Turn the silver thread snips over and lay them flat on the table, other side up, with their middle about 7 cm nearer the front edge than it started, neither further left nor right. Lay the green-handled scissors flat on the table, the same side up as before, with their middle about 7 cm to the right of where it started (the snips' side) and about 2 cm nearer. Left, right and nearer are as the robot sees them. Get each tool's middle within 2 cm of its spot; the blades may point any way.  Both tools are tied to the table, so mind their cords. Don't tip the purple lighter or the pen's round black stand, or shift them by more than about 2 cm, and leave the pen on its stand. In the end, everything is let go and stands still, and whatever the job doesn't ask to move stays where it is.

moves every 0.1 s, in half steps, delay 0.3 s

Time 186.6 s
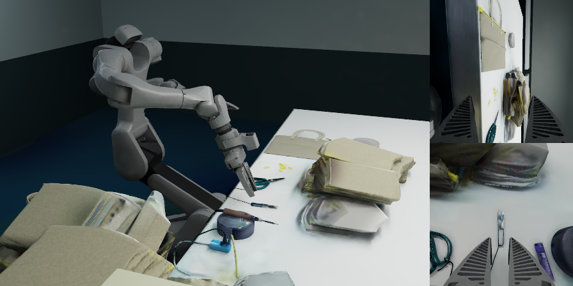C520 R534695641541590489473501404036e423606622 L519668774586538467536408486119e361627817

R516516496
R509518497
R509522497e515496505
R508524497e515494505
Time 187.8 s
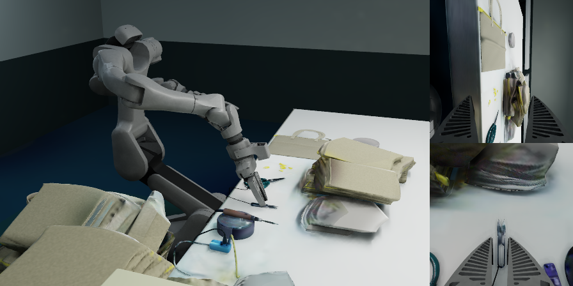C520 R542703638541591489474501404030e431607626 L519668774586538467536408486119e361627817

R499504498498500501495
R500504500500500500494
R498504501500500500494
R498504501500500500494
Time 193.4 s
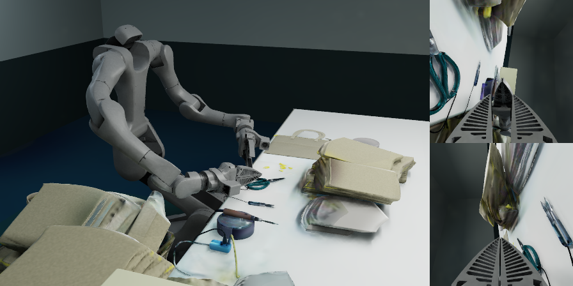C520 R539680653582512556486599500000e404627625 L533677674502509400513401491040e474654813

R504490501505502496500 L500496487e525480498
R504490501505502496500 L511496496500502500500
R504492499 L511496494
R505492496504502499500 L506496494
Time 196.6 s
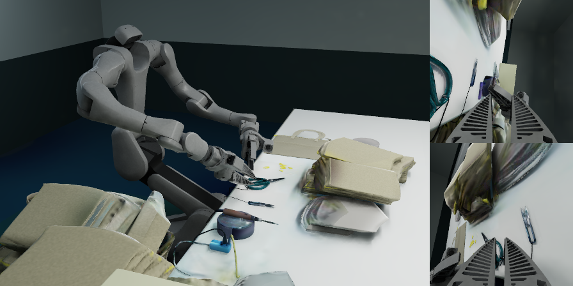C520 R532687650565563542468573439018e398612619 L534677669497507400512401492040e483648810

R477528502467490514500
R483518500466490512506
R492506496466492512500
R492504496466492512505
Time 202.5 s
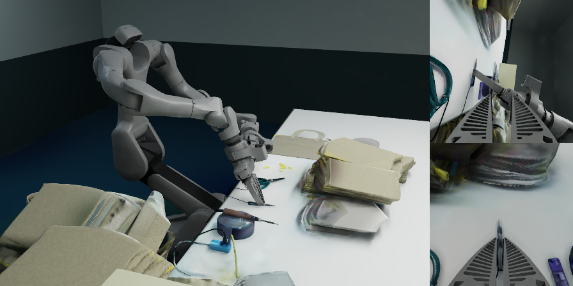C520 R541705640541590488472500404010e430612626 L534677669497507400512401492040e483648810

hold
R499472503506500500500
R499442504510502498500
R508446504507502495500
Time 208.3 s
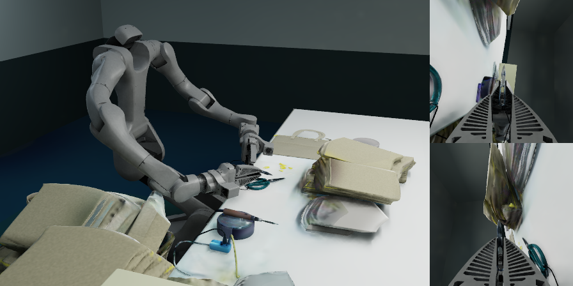C520 R539679654583506555488599507010e403630627 L533677661497507400512401492040e487645806

L498502488
L498504490
L498504494500502500495
L499502498500502500495
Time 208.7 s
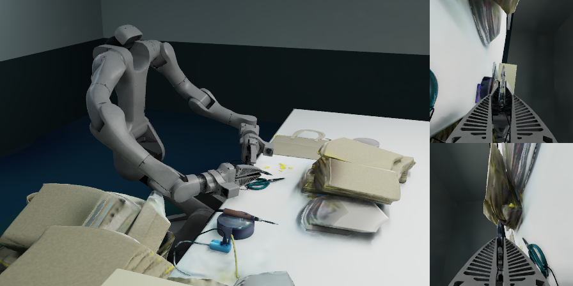C520 R539679654583506555488599507010e403630627 L533677659497507400512401492040e488644804

L497500499499502498492
L495502498499502498492
L493504498500502500492
L496502499500500500492
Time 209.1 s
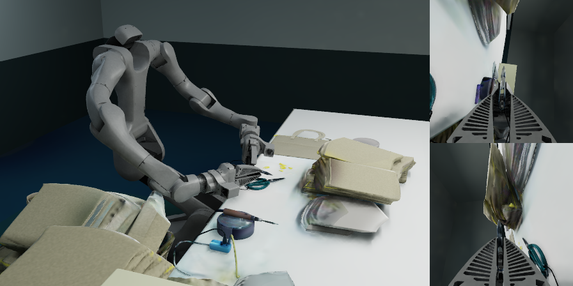C520 R539679654583506555488599507010e403630627 L534677659497507400512401493033e488644803

L497500499500500500492
L503502501500500500492
L504502501500500500492
L500500500502500499494
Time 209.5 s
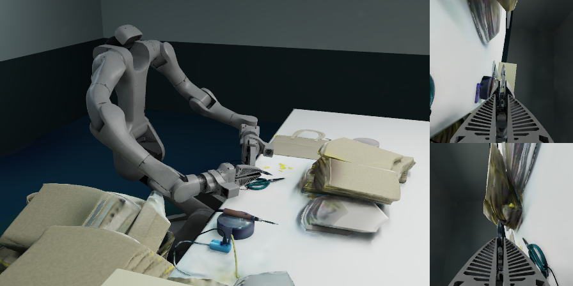C520 R539679654583506555488599507010e403630627 L532677658496507400512401493020e488644803

L500500500502500499494
L498500501500500500495
L498500501498500501495
L500500500500500500506
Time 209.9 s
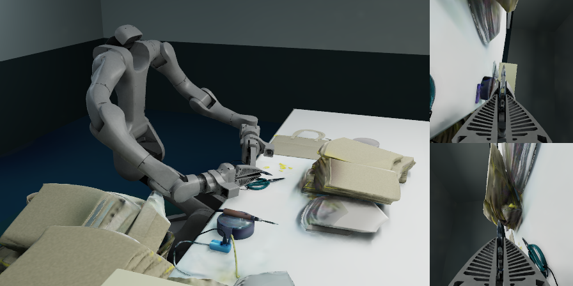C520 R539679654584506555488599507010e403630627 L533678658496507400512401492014e488644803

hold
hold
hold
hold
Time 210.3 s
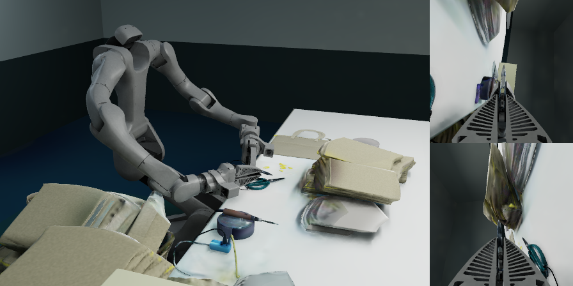C520 R539679654583506555488599507010e403630627 L533678659496507400512401493014e488644803

R500500500500500500531
R500500500500500500531
R500500500500500500517
hold
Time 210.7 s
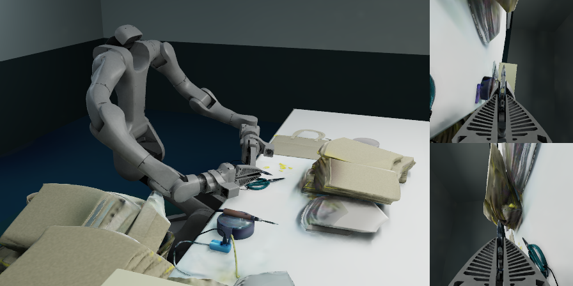C520 R539679654583506555488599507017e403630627 L533678658496507400512401492014e488644803

hold
hold
hold
R480492480498498501500
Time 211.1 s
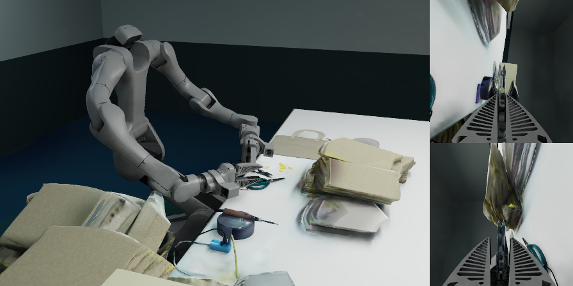C520 R539679654583506555488599507039e403629626 L533678658496507400512401492014e488644803

R460484459495498504500
R451482445493500505500
R464476441488498507509 L497504499506502494500
R477470436483494511509 L494510496514506484500
R486464433483496511505 L497512497517506481500
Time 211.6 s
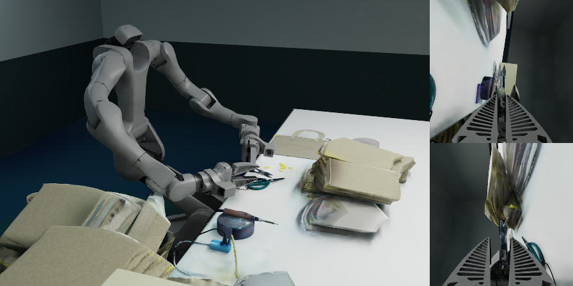C520 R533676648583509555486599505039e401626625 L533678658496507400512401492014e489643803

R488464432482496509507 L499510496519506481500
R486468433480496509507 L497512497518506479500
R491466433481496511500 L499510496518506479500
R489464434481496511508 L499512496519506481500
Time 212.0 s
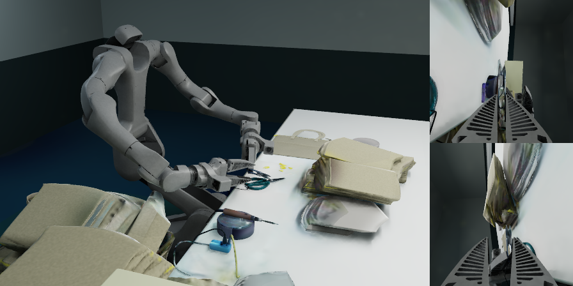C520 R529671636580521557479598493050e401620622 L531680658493519402500402481014e490642804

R492460435481494511507 L499510496518506479500
R492462437482494509500e564474500 L499510496516506479500
R502470465491498503500 L498512494520508478500
R505486492 L497514492524510472500
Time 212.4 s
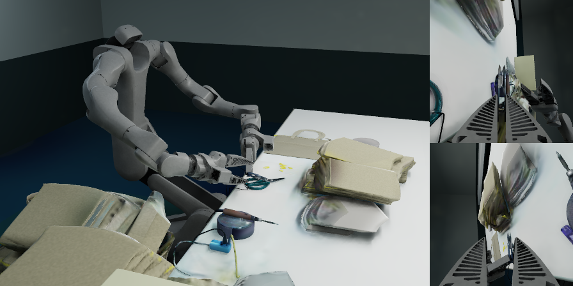C520 R526666624576534555472594480058e406615621 L530682657492530405487405471014e492640804

L495510491525510470500
L490508491525510470500
L490510491526510472500
L492508490524512472500
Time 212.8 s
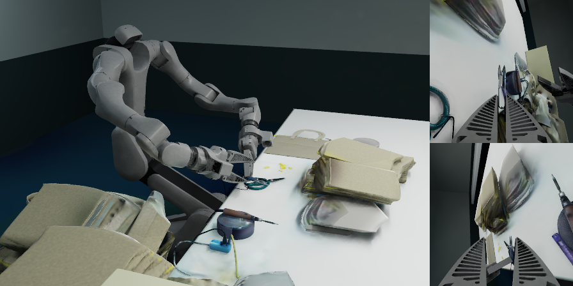C520 R526662618574540554470592474059e413612621 L529686656493546412469415458014e494637802

L494508489523512470500
L494508489525512470500
L491508488525512470500
Re494486496 L493504488523510470500e506482451
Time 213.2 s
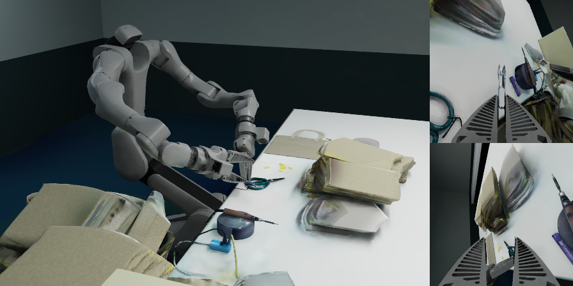C520 R526662618574540554470592474059e413612621 L527690655499565424448435445014e498632796

Re494486496 L491506488524510472500e504482447
R508484493 L487510488524512472500
R502498499 L491508486523512470500
R494512500 L493506488525512470500
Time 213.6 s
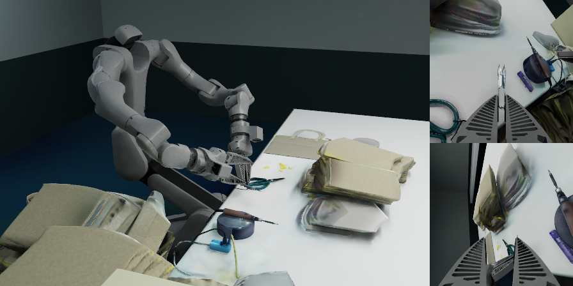C520 R526662618573540555470592474059e412611620 L525693654508577437433458439014e499628786

R496508499 L493506488526510472500
L493506488524510472500e500450436
L494512489516508479500e501458455
L507508491508504487500
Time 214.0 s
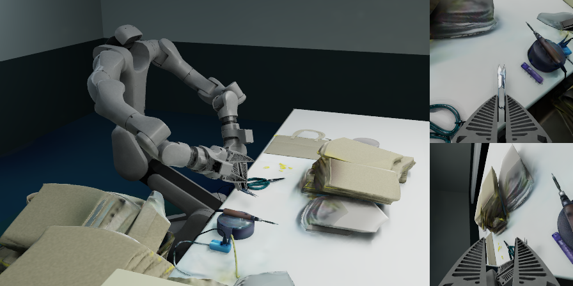C520 R526662618574540554470592474059e412610620 L523696652520585452422484440014e500622775

L507514495505502492500
Re499486496 L501514496504500494500
Re499484496 L501510496
R509482497 L501508497e505484496
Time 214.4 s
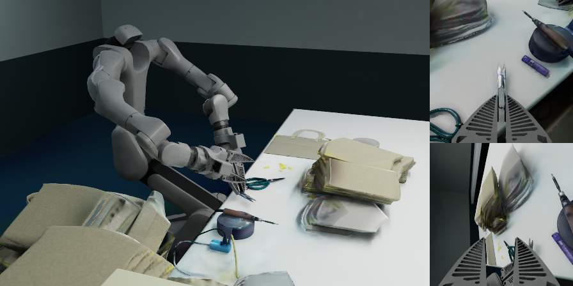C520 R526662618574540554470592474059e412610620 L522700651527587458418498442014e499617768

R503496501 L501510497e506482500
R498506501 L509502497
L506506500
L504510501
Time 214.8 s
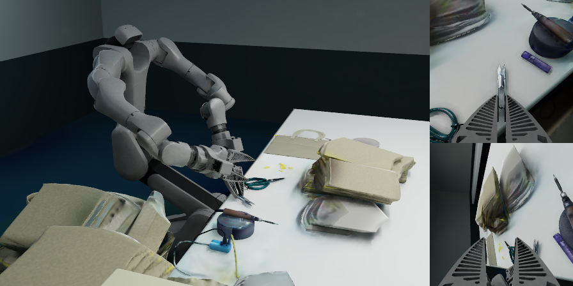C520 R526661618574540554470592473059e412608620 L521703651529587460418500443014e499616766

L504510501
L503506501e504490501
Le504488501
hold
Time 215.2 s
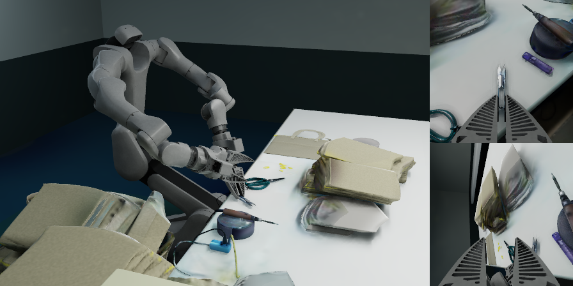C520 R526662618574540555470592474059e412608620 L522704651529587459418500443014e499615766

hold
hold
hold
L503502501500500500514
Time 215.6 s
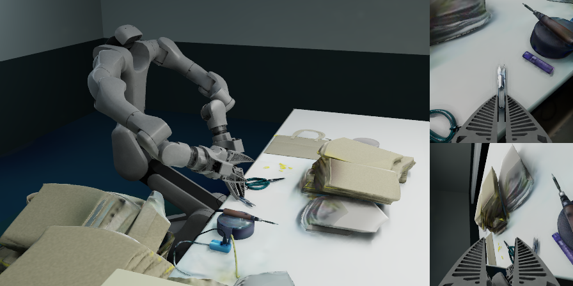C520 R526662618574540554470592474059e412608620 L522704651529587459418500443014e500614766

L503502501500500500511
L500502500500500500507
hold
hold
hold
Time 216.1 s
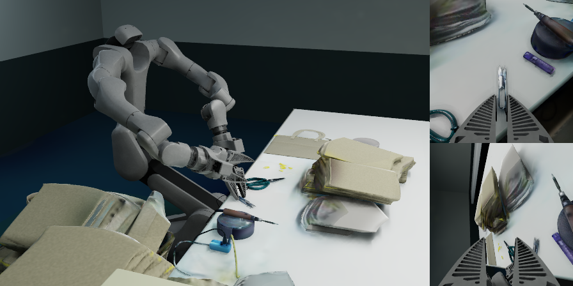C520 R526662618574540554470592474059e412608620 L522704651529587459418500442022e500614766

L498482501
L498460501
L498438507500506500518
L494430513500510500518
L492424520499512498530e531432527
L493420522499512498522e532416529
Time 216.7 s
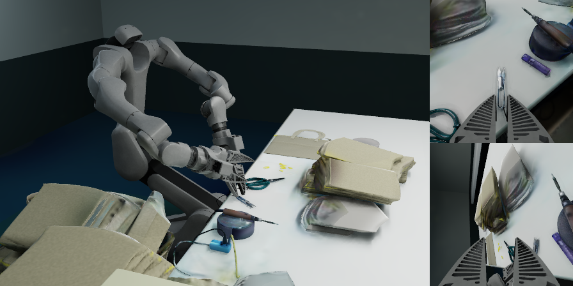C520 R526662618574540554470592474059e412608620 L521698651527587459417499444030e501610768

L510440511499506496512
L513472502
L501496502
hold
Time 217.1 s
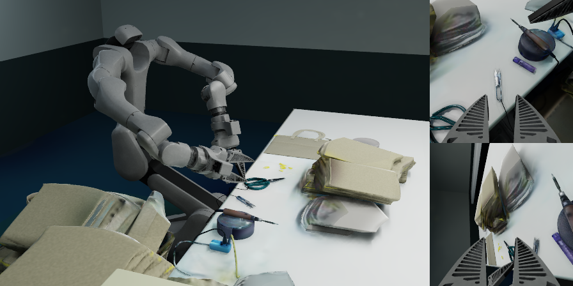C520 R526662618574540554470592474059e412608620 L519685655525587457413500450059e505602771

hold
hold
hold
hold
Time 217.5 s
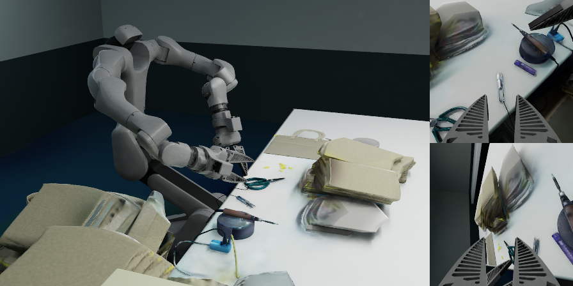C520 R526662618574540554470592474059e412608620 L519684655525587457413500450059e506600772

hold
hold
hold
hold
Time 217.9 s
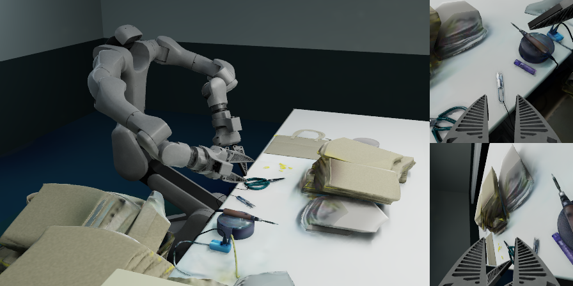C520 R526662618574540554470592474059e412608620 L519684655525587457413500450059e506600772

hold
hold
hold
hold
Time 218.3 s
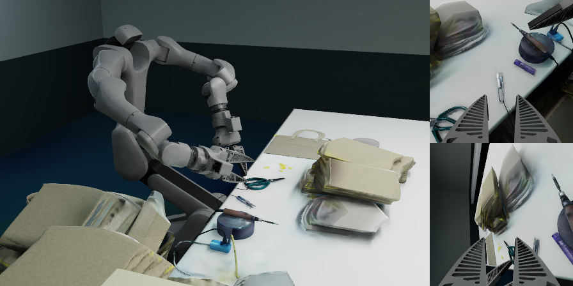C520 R526662618574540554470592474059e412608620 L519684655525587457413500450059e506600772

hold
hold
hold
hold
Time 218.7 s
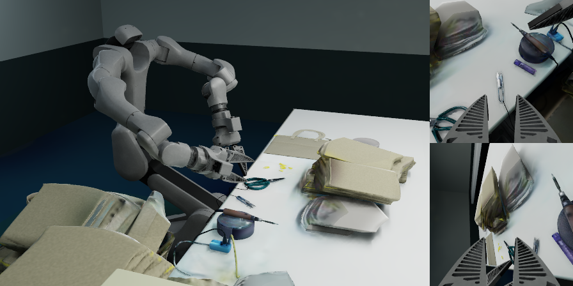C520 R526662618574540554470592474059e412608620 L519684655525587457413500450059e506600772

done
